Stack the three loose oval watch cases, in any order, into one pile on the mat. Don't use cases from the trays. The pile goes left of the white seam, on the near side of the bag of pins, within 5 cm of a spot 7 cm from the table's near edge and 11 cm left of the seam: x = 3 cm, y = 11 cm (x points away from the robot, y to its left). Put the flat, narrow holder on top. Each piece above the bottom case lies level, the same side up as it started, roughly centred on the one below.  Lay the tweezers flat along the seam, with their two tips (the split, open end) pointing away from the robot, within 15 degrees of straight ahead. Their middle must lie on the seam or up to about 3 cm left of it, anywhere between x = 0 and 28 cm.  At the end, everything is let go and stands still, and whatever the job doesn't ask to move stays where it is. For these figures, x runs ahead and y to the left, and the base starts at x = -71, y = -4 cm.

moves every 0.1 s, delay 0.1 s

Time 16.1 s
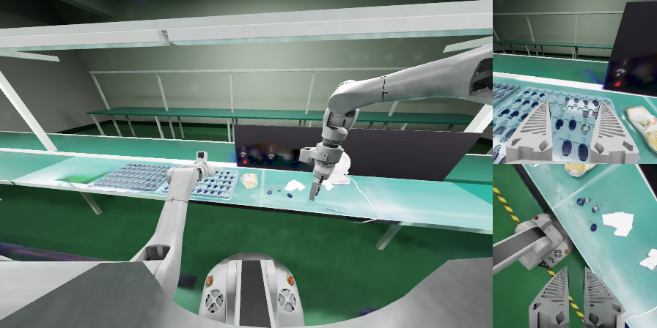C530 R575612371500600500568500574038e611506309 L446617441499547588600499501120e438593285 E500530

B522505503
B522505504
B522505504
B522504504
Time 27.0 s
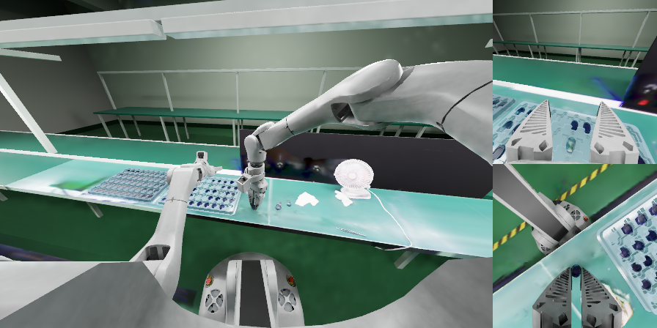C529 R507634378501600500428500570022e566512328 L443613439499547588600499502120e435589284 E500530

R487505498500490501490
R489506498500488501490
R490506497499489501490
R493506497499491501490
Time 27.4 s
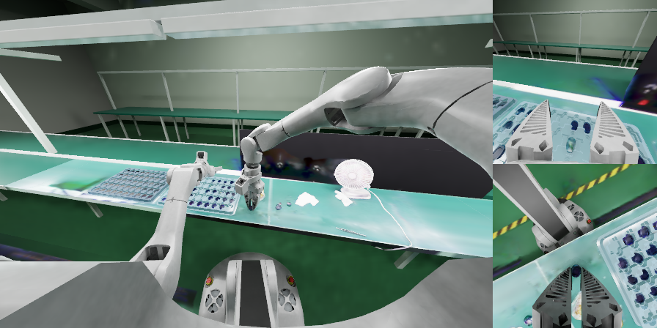C529 R503635378500600501420500559022e564515328 L443613439499547588600499502120e435589284 E500530

R496507497499495500490
R497508498
R498507498
R499505497
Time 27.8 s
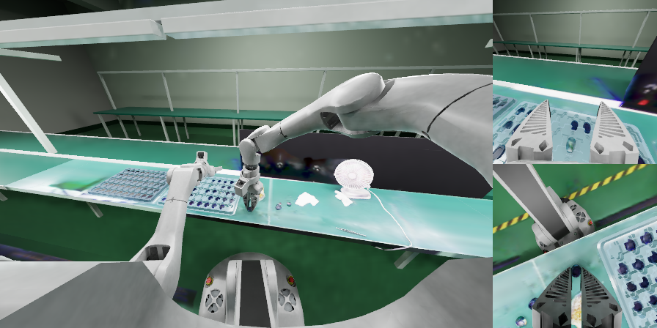C529 R502637378500600500417500556022e563516328 L443613439499547588600499502120e435589284 E500530

R499503498
R498502498
R498502498
R498502498
R499501498
hold
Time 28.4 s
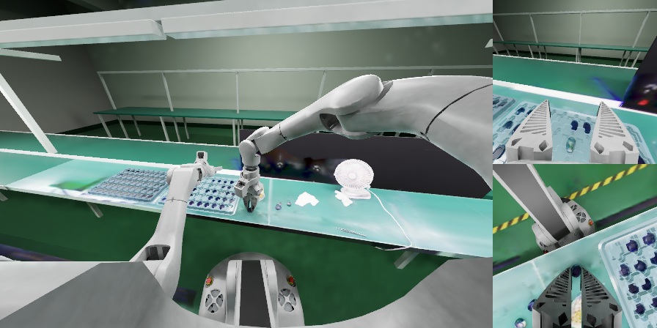C529 R502638377500600500417500556022e562517328 L443613439499547588600499502120e435589284 E500530

hold
hold
R499501500500499501525
R500500500500499501525
R501493500500500500521
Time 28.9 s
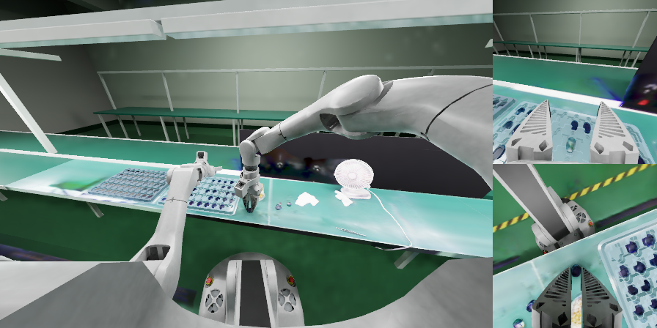C529 R502638377500600500416500555043e563516328 L443613439499547588600499502120e435589284 E500530

R500485501
R507484502501492500500
R513486504501484501500
R524490505500480501500
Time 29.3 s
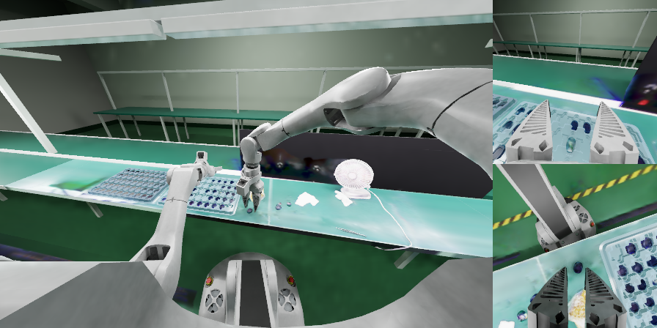C529 R506633377500600500409500541044e566513328 L443613439499547588600499502120e435589284 E500530

R531492505500481500500
R534494506500481500500
R533495506500481501500
R533497506500481501500
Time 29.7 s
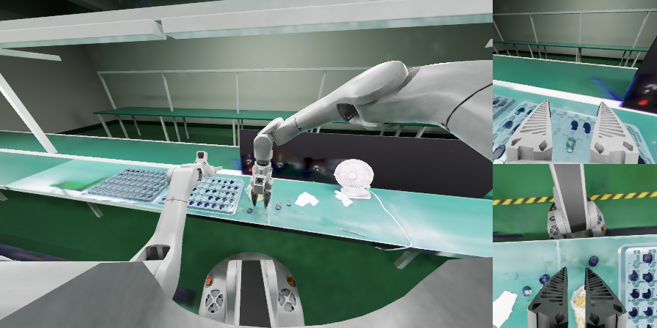C529 R520632379500600501401500514044e573512327 L443613439499547588600499502120e435589284 E500530

R532498505500482501500
R520498503499489501500e511506498
R517499502499491500500e508507499
R516502501500490501500
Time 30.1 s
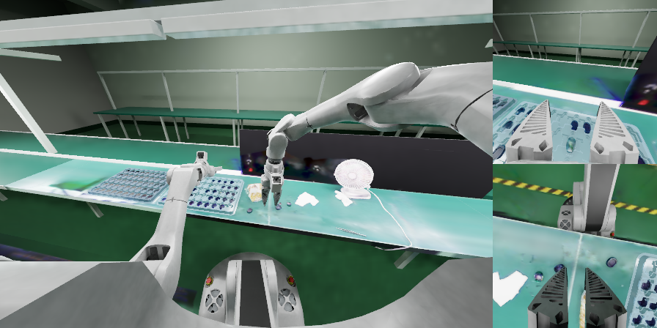C529 R529632381501600501400501498044e577513326 L443613439499547588600499502120e435589284 E500530

R515502501500490501500
R510500501499492501500
R506500501499493501500
R505501500500493501500
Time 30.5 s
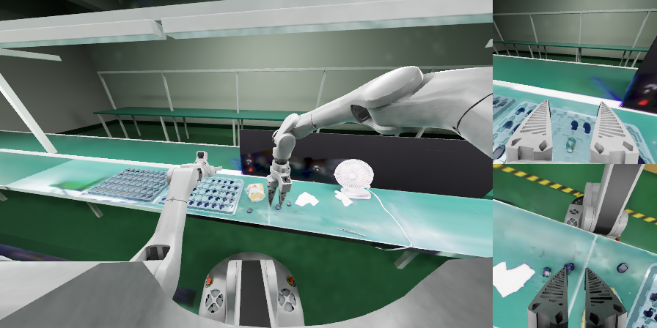C529 R535633382501600501401501484044e578514326 L443613439499547588600499502120e435589284 E500530

R504501500500494501500
R503500500500495501500
R502500500500496501500
R502501500499496501500
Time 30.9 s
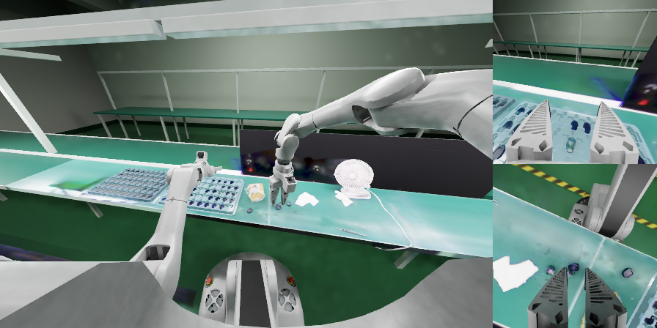C529 R538633382501600501403501478044e579515326 L443613439499547588600499502120e435589284 E500530

R502501500499495501500
R500500500500496501500
R497499499
R497499500
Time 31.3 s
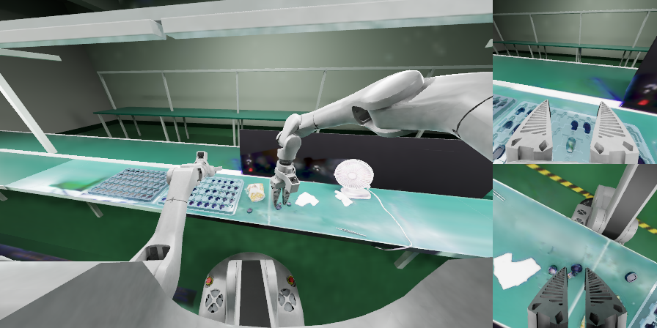C529 R540634382501600500404501473044e579516326 L443613439499547588600499502120e435589284 E500530

R496498502
R496498502
R496498502
R498499501
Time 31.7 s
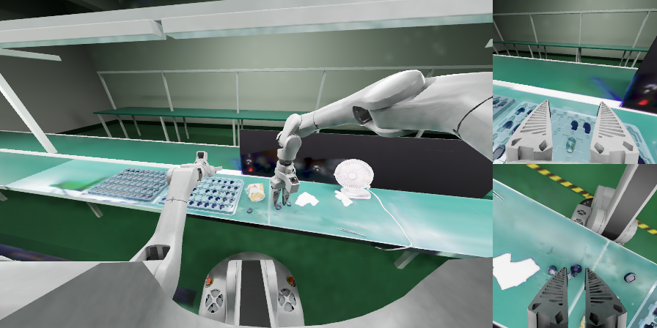C529 R539634382500600500404500473044e579516326 L443613439499547588600499502120e435589284 E500530

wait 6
R500503501
R501506501
R501508500
R500509499
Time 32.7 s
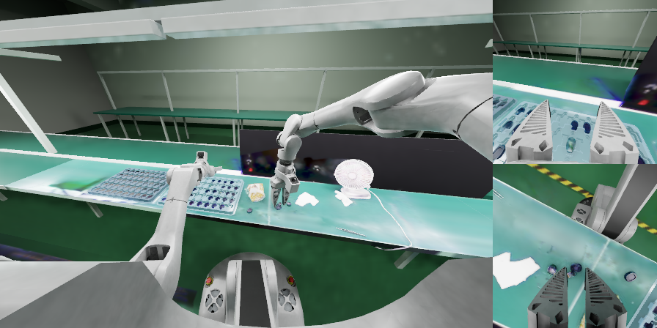C529 R539635383500600501404500473044e579516326 L443613439499547588600499502120e435589284 E500530

R500509499
R500507499
R499506499
R499507499
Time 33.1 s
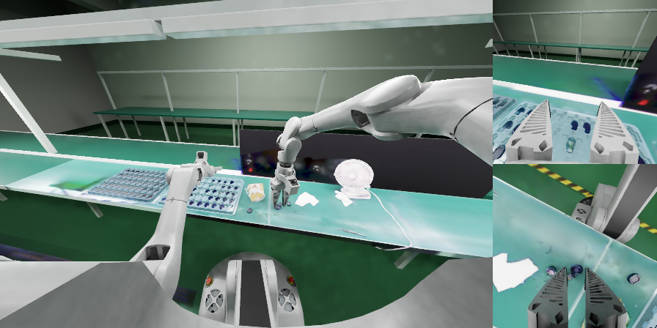C529 R539637383500600501404500473044e579518326 L443613439499547588600499502120e435589284 E500530

R499506499
R500504499
R500502499
R499502499
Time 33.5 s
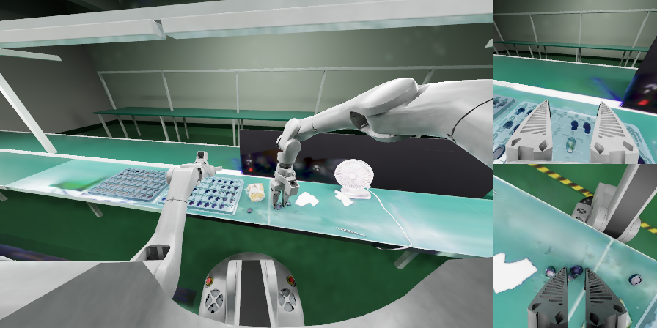C529 R539638383500600501404500473044e579519326 L443613439499547588600499502120e435589284 E500530

R499502499
R499502499
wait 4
R500500500499501500460
R500500500499501500460
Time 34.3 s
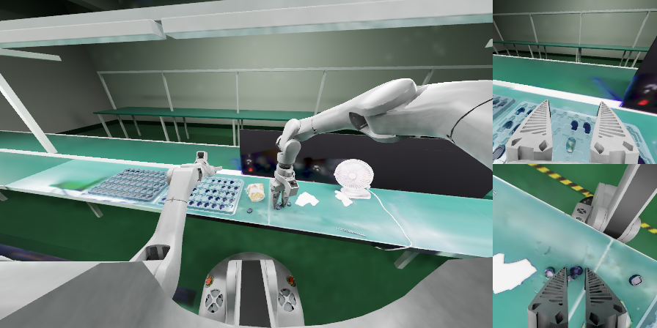C529 R539638383500600501404500473029e578519326 L443613439499547588600499502120e435589284 E500530

R500500497499500500471
R500500498499500500471
R501493500500500500471
R500487500
